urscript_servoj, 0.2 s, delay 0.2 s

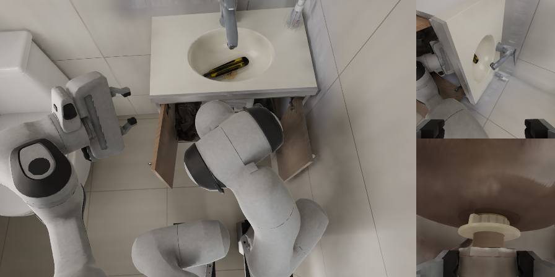R joints 42 34 -19 -140 -145 71 -132, 562 -30 320, 86 -8 50, -12 -99 5, 46. L joints 8 -51 31 -145 -47 100 25, 312 238 639, 51 -79 -34, 52 -3 85, 68. Camera 29 56 1199, 33 0 -94, -5 -100 -2
servoj([0.7408, 0.6011, -0.3306, -2.4508, -2.5236, 1.2462, -2.3120]) # right
rq_move(104) # right
servoj([0.1350, -0.8900, 0.5442, -2.5313, -0.8178, 1.7396, 0.4357]) # left
rq_move(34) # left

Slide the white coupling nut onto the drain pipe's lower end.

servoj([0.8056, 0.6643, -0.5027, -2.4989, -2.8133, 1.2165, -2.1027]) # right
rq_move(252) # right
rq_move(25) # left
